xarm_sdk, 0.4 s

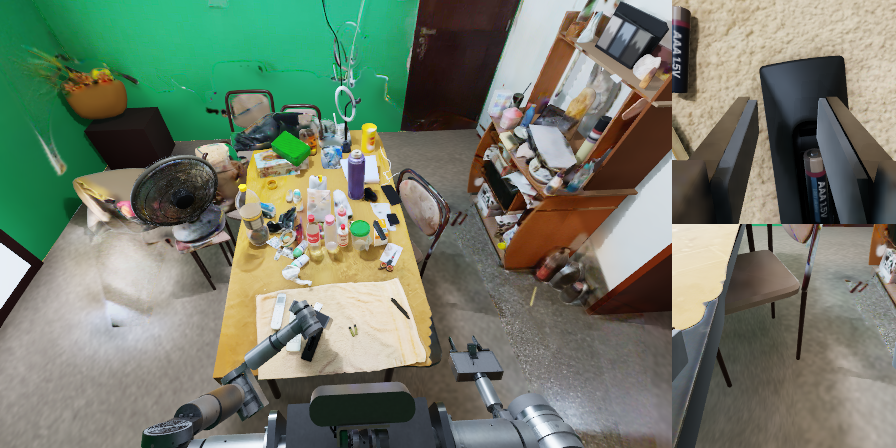R 366 -436 72, 92 -2 -38, -2 -100 1, 80. L 489 111 53, 29 -12 -95, -49 -87 -4, 22. Camera -63 36 1266, 66 -2 -75, -5 -100 -2
right.set_servo_cartesian([366.0, -436.0, 71.7, 178.0, -67.6, 0.8])
right.set_gripper_position(850)
left.set_servo_cartesian([488.7, 111.3, 53.4, -177.5, -18.1, -30.0])
left.set_gripper_position(232)

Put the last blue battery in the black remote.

right.set_servo_cartesian([365.0, -436.0, 69.7, 177.8, -67.5, 1.0])
left.set_servo_cartesian([552.5, 135.7, 49.5, -179.3, -10.5, -34.8])
left.set_gripper_position(238)
